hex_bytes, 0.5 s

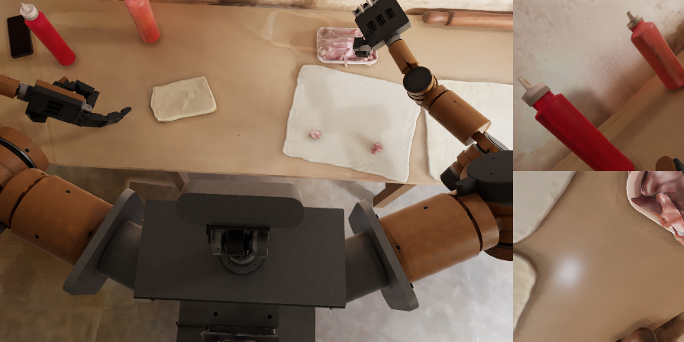R 386 1123 826, 31 94 14, -20 21 -96, 13, tips -95 -80 143, -92 -104 136, -54 -105 136, -37 -90 42, -19 -109 35. L -513 1073 602, 4 36 93, 100 0 -4, 151, tips -94 46 167, -184 208 115, -159 231 111, -37 91 43, -19 109 35. Camera 1189, 1 95 30, 100 -1 0

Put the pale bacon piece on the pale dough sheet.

7339777638188007D9EB4800800800800800800800800800800800800800800800800800800800800800000800800800800800800800800800800800800800800800
